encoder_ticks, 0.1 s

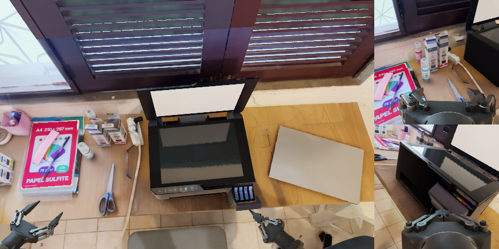R joints 49 -68 -103 129 17 15 -48, 263 -284 156, 73 53 -43, 68 -63 37, 0. L joints 113 -54 -96 -130 -34 41 56, 307 375 247, 72 -39 -57, -47 -88 0, 89. Camera 136 -53 1203, 41 -3 -91, -7 -100 0
2602,1274,872,3519,2236,2221,1498,0,3338,1437,953,572,1665,2514,2686,89

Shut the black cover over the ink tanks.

2637,1318,874,3526,2247,2168,1507,0,3338,1437,953,572,1665,2514,2686,89
